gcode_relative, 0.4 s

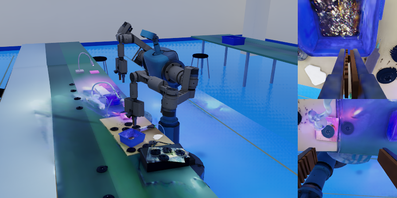R 315 -160 266, 1 1 -100, 7 -100 -1, 64. L 359 262 106, 0 2 -100, 41 -91 -1, 2. Base. Head 0 66. Camera 827 1731 827, -34 -88 -34, -93 36 0

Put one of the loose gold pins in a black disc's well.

T1 G91 G1 X0.0 Y0.0 Z0.0 A0.0 B0.0 C0.0 S62.5
T2 G91 G1 X-26.8 Y-85.7 Z-47.0 A0.5 B0.9 C-27.8 S0.3
